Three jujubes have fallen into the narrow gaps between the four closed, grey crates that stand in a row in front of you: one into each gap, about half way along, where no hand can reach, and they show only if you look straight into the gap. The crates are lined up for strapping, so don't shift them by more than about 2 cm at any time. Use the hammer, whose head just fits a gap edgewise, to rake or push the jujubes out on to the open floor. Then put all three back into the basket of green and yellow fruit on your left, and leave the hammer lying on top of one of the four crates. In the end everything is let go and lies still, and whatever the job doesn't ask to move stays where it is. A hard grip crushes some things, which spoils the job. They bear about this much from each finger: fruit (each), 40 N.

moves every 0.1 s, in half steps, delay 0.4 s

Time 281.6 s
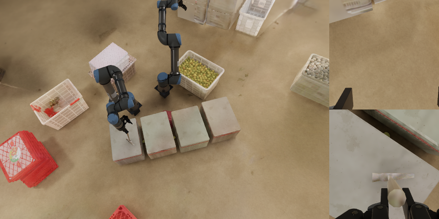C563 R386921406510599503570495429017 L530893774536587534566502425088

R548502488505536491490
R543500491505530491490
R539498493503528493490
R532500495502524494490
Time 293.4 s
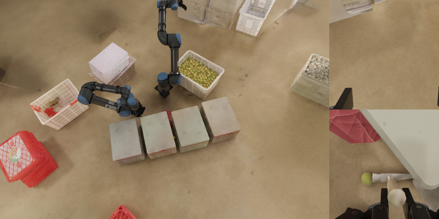C563 R403986477510599498459502409017 L530893774536587534566502425088

R505466494
R503468493
R503478497
R500490497
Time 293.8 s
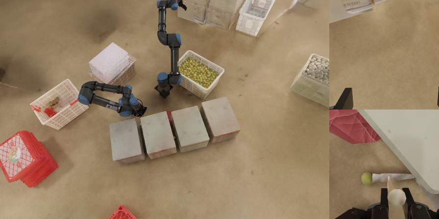C563 R405985478507600499456502410017 L530893774536587534566502425088

hold
hold
hold
hold
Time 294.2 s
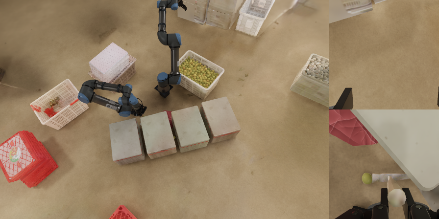C563 R406981477507600499456502410017 L530893774536587534566502425088

R502484501
R502442501503496500490
R497384503508490496490
R489334504511486493490
R475306508512484492490
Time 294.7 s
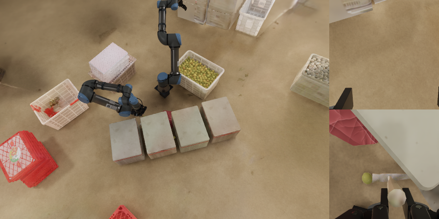C563 R406980477507600499456502410017 L530893774536587534566502425088

R464298512512486489490
R457312519510486488490
R458346520507488488490
R469400516503492493490
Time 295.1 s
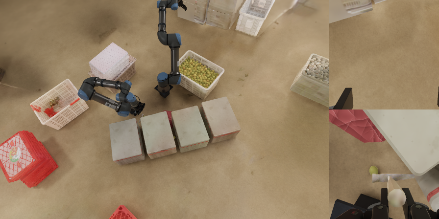C563 R404959478510599504461508408017 L530893774536587534566502425088

R485456509
R496490502
hold
hold
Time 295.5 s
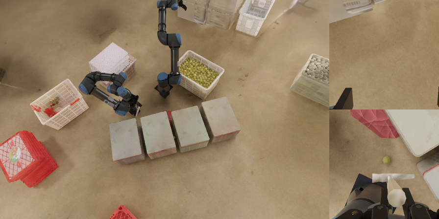C563 R397927481516598511470515406017 L530893774536587534566502425088

hold
R508496496500498500490
R528482484498494499490
R559462465494488498490
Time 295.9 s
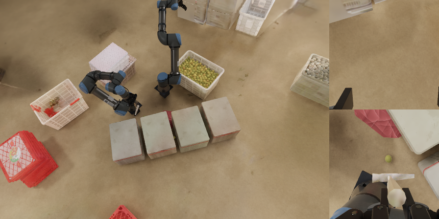C563 R396924481517598511471516406017 L530893774536587534566502425088

R592446443493484497490
R624440423491480495490
R653440405489476494490
R677450389487472494490
R694464374485470496490
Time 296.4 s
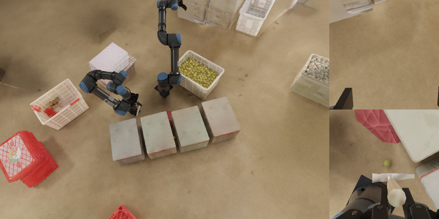C563 R403919477517598510475514404017 L530893774536587534566502425088

R705484364485470496490
R704506362485472496490
R699528362487472497490
R685544369487474497490
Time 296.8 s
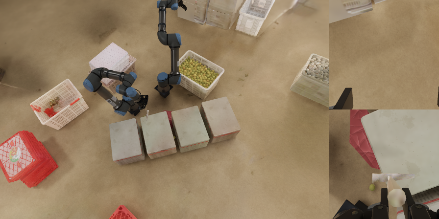C563 R431909460520598506491508401017 L530893774536587534566502425088

R664554380488476498490
R634556400490480497490
R600550421493484499490
R559534452496490499490
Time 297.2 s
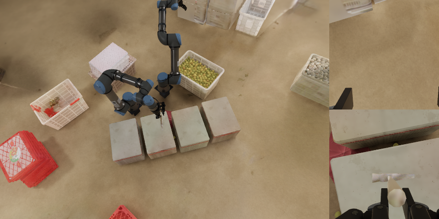C563 R467911436521598501509499400017 L530893774536587534566502425088

R526516477
R505504494
hold
hold
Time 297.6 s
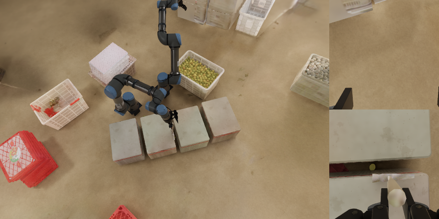C563 R490920419522597498521494402017 L530893774536587534566502425088

hold
R506510499
R509522502
R513532503500500497490
R512534504
R512528504
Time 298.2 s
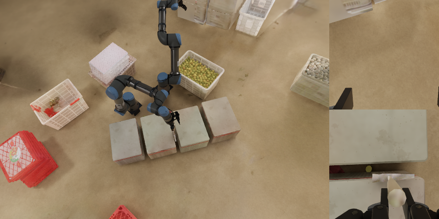C563 R492921417522597498522493403017 L530893774536587534566502425088

R506530502
R502534501
R500538500
R500536500
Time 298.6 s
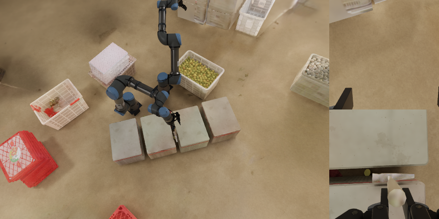C563 R494925417524597498522492403017 L530893774536587534566502425088

R500536500
R498536499
R498538499
R498534499
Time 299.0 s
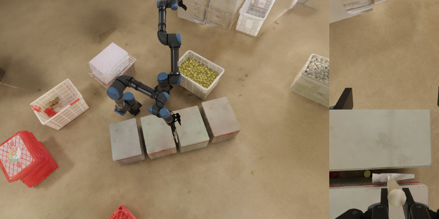C563 R495931417524597498522492403017 L530893774536587534566502425088

R500536500
R500534500
R498538499
R497536500
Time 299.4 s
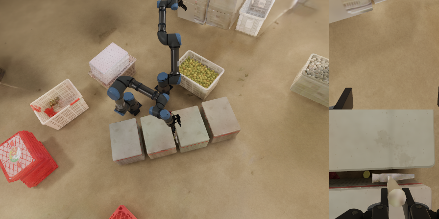C563 R495937417524597498522492403017 L530893774536587534566502425088

R497538500
R500536500
R500536500
R500534500
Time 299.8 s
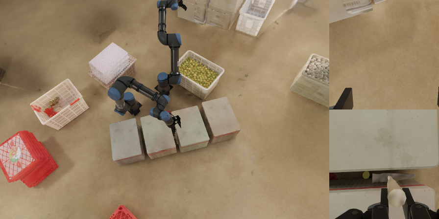C563 R495943417524597498522492403017 L530893774536587534566502425088

R497536500
R498536499
R498536499
R500536500
